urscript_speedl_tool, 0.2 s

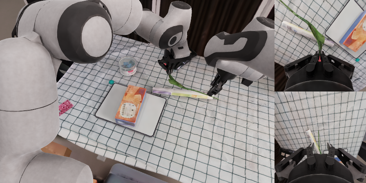R 312 625 490, -15 99 8, -47 0 -88, 50. L 152 668 633, 1 100 0, -97 1 -25, 3. Camera 795, 0 80 60, 100 1 0

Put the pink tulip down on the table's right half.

speedl(in_tool([0.000, 0.000, 0.000, 0.00, 0.00, 0.00]), a=5) # right
rq_move(104) # right
speedl(in_tool([0.000, 0.000, 0.000, 0.00, 0.00, 0.00]), a=5) # left
rq_move(254) # left
